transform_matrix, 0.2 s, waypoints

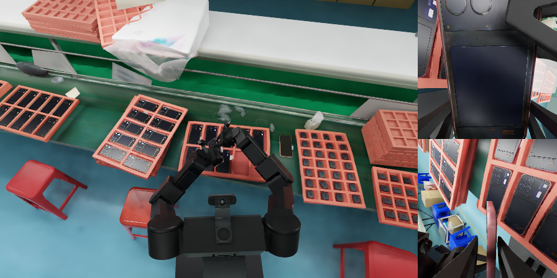R 533 -5 205, 7 73 -68, 12 -69 -72, 23. L 448 -6 186, 29 -63 -72, 11 -72 68, 76. Camera -149 40 1312, 54 0 -84, -3 -100 -2
right matrix: 0.990 0.122 0.074 0.533 0.030 -0.686 0.727 -0.005 0.140 -0.717 -0.683 0.205; gripper: 0.023
left matrix: 0.950 0.114 0.290 0.448 0.280 -0.721 -0.633 -0.006 0.137 0.683 -0.717 0.186; gripper: 0.076

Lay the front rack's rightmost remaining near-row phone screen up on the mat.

right matrix: 0.990 0.123 0.075 0.533 0.029 -0.681 0.732 -0.009 0.141 -0.722 -0.678 0.208; gripper: 0.036
left matrix: 0.948 0.110 0.299 0.449 0.284 -0.717 -0.637 -0.005 0.144 0.688 -0.711 0.187; gripper: 0.036
